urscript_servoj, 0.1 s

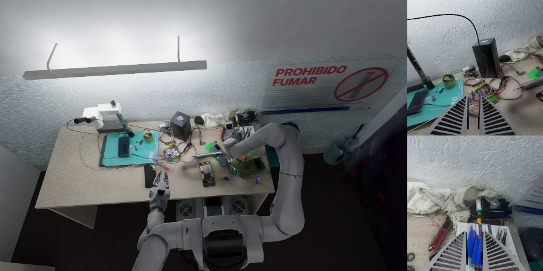R joints 38 -10 -155 -115 152 26 -49, 653 -161 133, 73 -21 -65, -2 -96 28, 25. L joints 159 22 -19 -166 -13 27 10, 370 271 184, 93 -2 -37, -13 -95 -28, 17. Camera -146 49 1367, 53 -1 -85, -6 -100 -2
servoj([0.6685, -0.1779, -2.7072, -2.0051, 2.6609, 0.4474, -0.8568]) # right
rq_move(202) # right
servoj([2.7719, 0.3862, -0.3389, -2.9014, -0.2191, 0.4674, 0.1680]) # left
rq_move(218) # left

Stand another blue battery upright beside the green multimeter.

servoj([0.5800, -0.1459, -2.7135, -1.9862, 2.6446, 0.6079, -0.9129]) # right
rq_move(204) # right
rq_move(217) # left
